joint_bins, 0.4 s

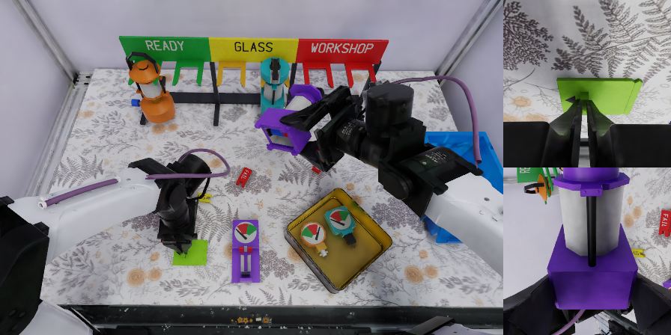R joints 23 80 61 -10 -13 72, 360 -75 243, 70 54 -46, -24 -43 -87, 68. L joints -33 99 57 -48 0 -32, 205 157 20, 0 0 -100, 0 -100 0, 7. Camera 14 7 708, 50 0 -87, 1 -100 1

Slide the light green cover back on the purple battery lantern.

128 128 128 128 128 128 72 131 103 141 119 130 129 0
